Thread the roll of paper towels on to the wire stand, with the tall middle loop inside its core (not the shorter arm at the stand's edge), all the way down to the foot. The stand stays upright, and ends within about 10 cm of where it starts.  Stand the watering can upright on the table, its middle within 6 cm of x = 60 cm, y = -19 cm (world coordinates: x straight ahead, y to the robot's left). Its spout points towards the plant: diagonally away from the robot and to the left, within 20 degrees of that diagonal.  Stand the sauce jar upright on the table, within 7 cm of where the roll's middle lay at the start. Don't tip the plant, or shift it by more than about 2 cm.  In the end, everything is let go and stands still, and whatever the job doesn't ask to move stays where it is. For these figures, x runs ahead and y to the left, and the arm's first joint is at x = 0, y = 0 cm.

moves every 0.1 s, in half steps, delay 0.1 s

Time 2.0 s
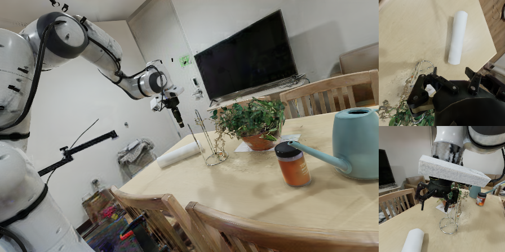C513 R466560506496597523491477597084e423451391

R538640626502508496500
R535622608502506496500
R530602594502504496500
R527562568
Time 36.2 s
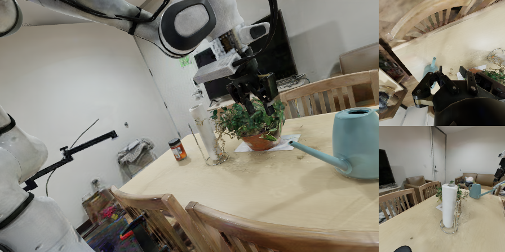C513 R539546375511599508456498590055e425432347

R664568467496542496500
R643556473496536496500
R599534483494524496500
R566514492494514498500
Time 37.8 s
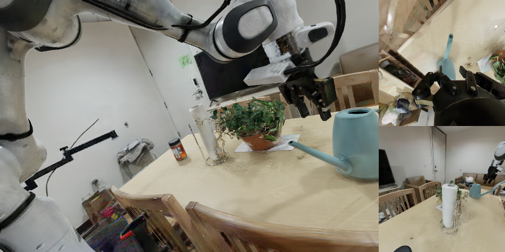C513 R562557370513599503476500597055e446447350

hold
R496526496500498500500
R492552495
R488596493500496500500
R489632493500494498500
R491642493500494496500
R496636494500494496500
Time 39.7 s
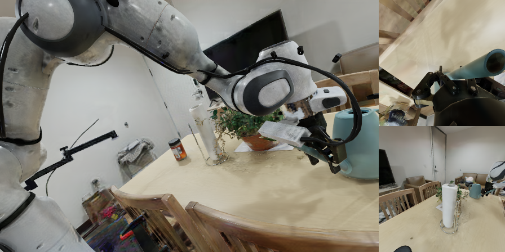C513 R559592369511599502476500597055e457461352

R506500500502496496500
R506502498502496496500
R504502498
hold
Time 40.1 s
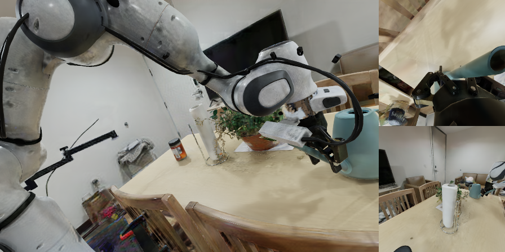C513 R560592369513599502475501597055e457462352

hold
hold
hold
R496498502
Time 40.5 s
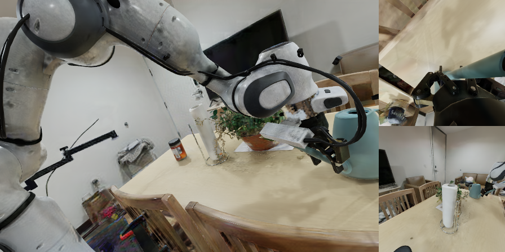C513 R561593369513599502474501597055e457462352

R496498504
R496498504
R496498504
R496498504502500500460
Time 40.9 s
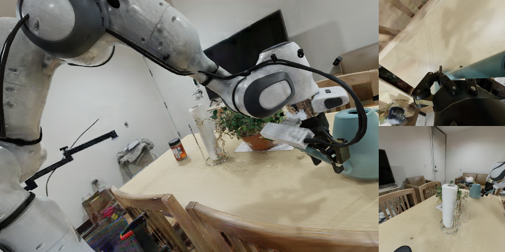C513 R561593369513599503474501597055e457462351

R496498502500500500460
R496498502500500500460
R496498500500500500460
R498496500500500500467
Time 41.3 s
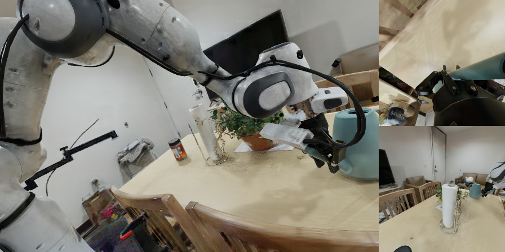C513 R561593369513599503474500597024e457462351

R498496500500500500476
R498496498500500500478
R498496498500500500478
R498496498500500500478
R498496498
R498496498
hold
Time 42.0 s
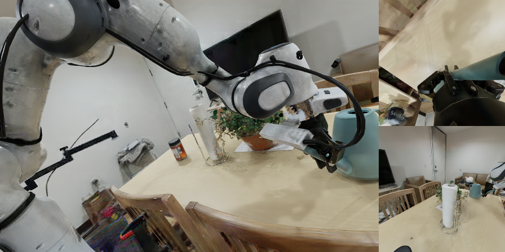C513 R560593369513599503474500597023e457462351

hold
R500470502
R500446502
R487426519500518500490
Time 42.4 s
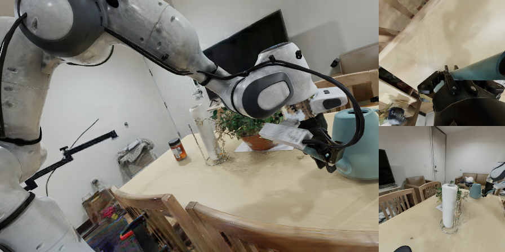C513 R560591369514599503474500597023e455460352

R472418534500536502490
R453436553500556504490
R442458564498568504490
R438476568496576502490
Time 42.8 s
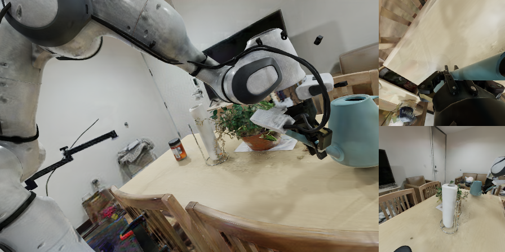C513 R557582375514599502494499600023e451454355

R442488564496580502490
R450490559496580502490
R458488555498580500490
R467486550498580500490
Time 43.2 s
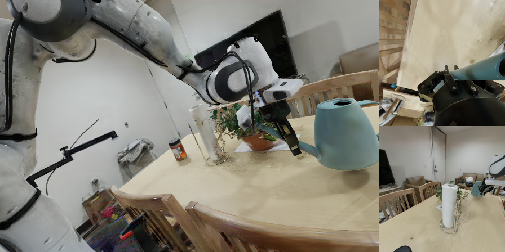C513 R548582386513599497532499595023e445451365

R471486548496580500490
R477486548496580500490
R483488547496582500490
R491490547496580500490
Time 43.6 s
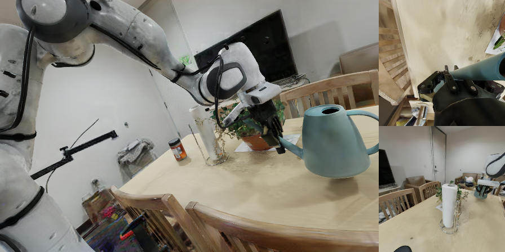C513 R542581394510599492566499576023e441451372

R499492546496580500490
R509496542496580500490
R515502539494580498490
R520508535492580499490
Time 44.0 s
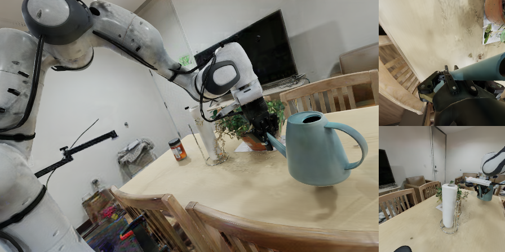C513 R539579400505599491590499545023e439452377

R522512533492578499490
R524512530492576501490
R526512528492574501490
R526516524492566499490
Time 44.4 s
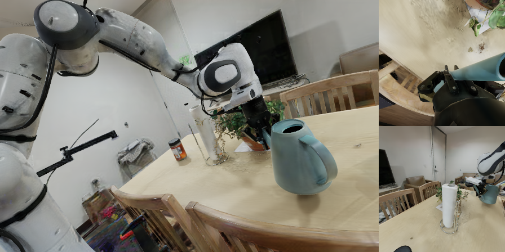C513 R539581403500599490600501508023e439455381

R526520522492556499490
R521534519492540499490
R519546517492528499490
R519548513492518501490
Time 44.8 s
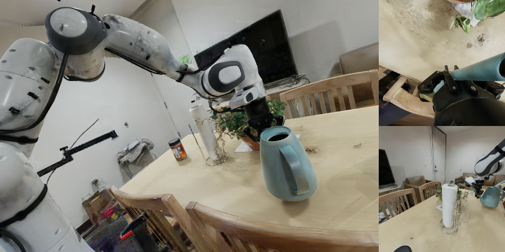C513 R539584405498599490599501486023e441459384

R519544511492512499490
R521534511492506499490
R523526511494504498490
R523520513494504496490
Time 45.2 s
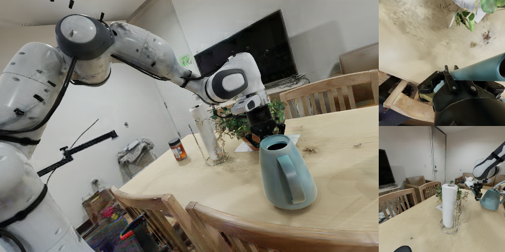C513 R539590405496599488598502483023e442463386

R523516513496504496490
R523512513496504496490
R523508513496504496490
R523506513496504496490
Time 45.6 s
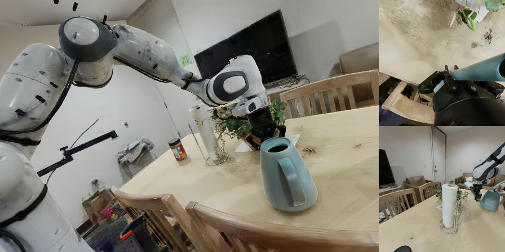C513 R539591405496599488598502483023e443464386

R523506511496504496490
R523506511496504496490
R521506509496504496490
R514504507
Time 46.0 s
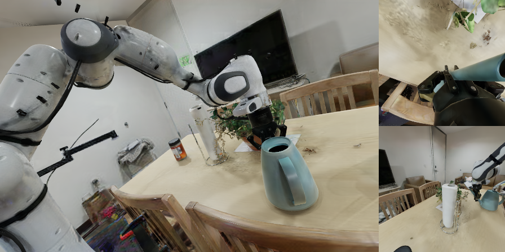C513 R541592406497599488598501481023e443465387

R506500504
hold
R496496500
R496496498
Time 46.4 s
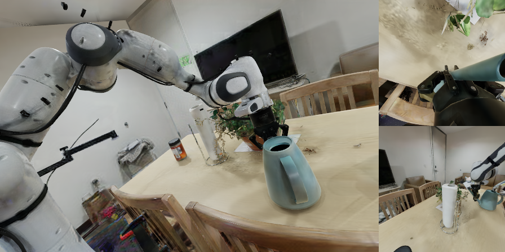C513 R542592407498599486598499481023e444467388

R496496498
R496496498
R496498498
R496498500
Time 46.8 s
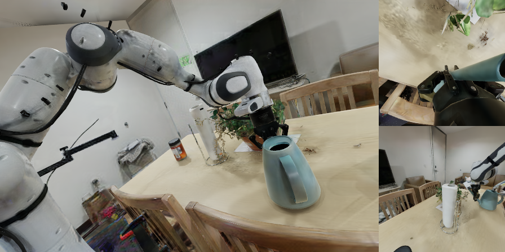C513 R542592406498599486598500480023e443467388

R496498500
R496498500
hold
R496498500500498500533
R496498500500498500533
R496498500500498500533
R496498498500498502524
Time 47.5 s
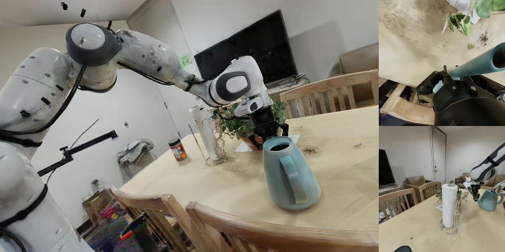C513 R542592407498599486598500480040e443467388

R496500498500500502516
R498502496500500502507
hold
hold
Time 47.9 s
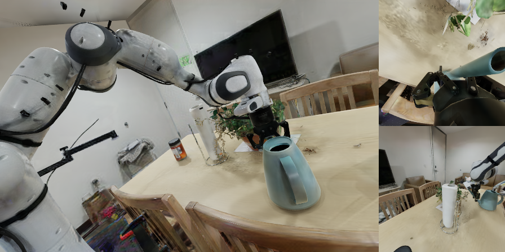C513 R542592406497599486598500480055e443467388

hold
hold
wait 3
R500480502500498500529
R498456502500498500529
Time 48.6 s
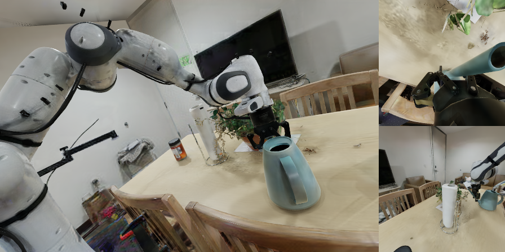C513 R542592406497599486598500480058e443466387

R498418502500498500527
R498386500500498500518
R498358498500498498509
R494342498
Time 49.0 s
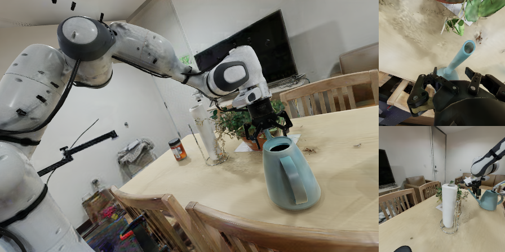C513 R543579406497599487598501480084e441461385

R490346499
R488356499
R488384499
R492406499
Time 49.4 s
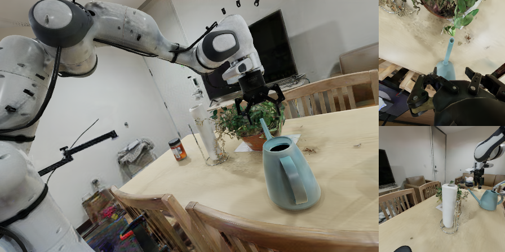C513 R542556407497599489598501481084e436452381

R496444498
R500474498494502498500
R502492500494502498500
R504500500494502498500
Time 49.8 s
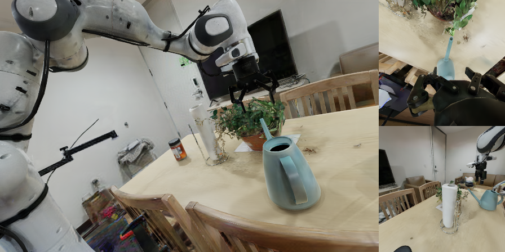C513 R541549406496599489598502481084e434448379

R506500502494502496500
R506500502494502496500
R506500502494502496500
R506502502
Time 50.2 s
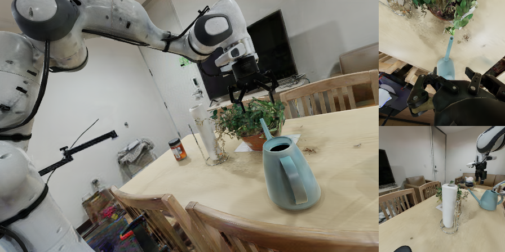C513 R541549406497599488598501481084e433448379

R506504502
R508504499
R508504499
R506502500
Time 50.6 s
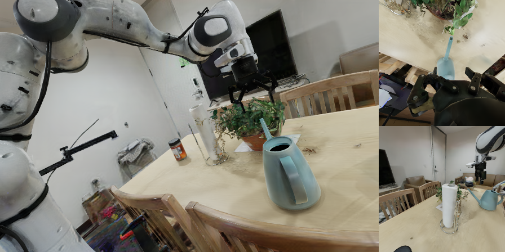C513 R541549406497599486598500481084e433448380

hold
hold
hold
hold
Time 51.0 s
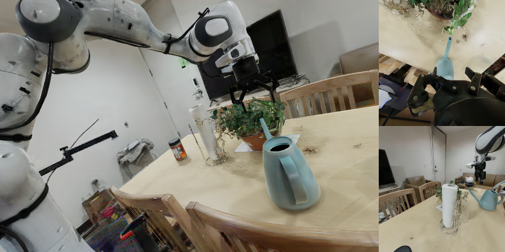C513 R542550406498599486598499481084e433449380

hold
hold
hold
hold
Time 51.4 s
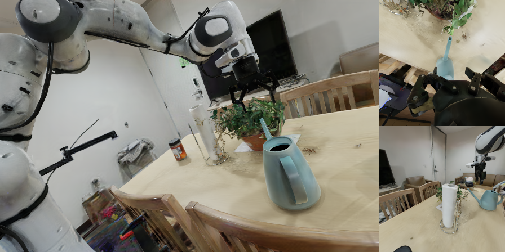C513 R542550406498599486598499481084e433449380

hold
hold
hold
hold
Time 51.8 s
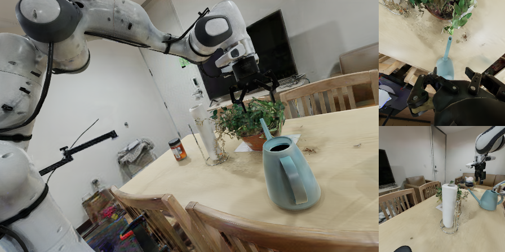C513 R542550406498599486598499481084e433449380

hold
hold
hold
hold
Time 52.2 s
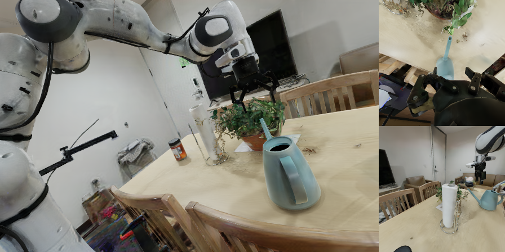C513 R542550406498599486598499481084e434449380

done
